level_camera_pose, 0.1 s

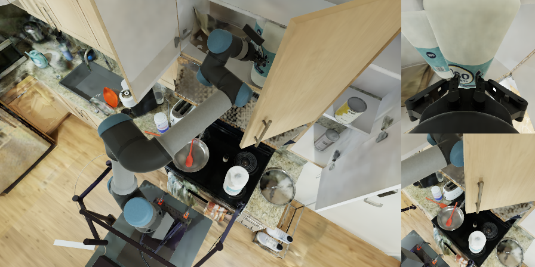R 253 684 721, 68 62 39, 49 1 -87, 37. Camera 1825, 0 89 46, 100 0 0
R563671430568562539549501413037

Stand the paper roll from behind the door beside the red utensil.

R559671428568562539549501413000
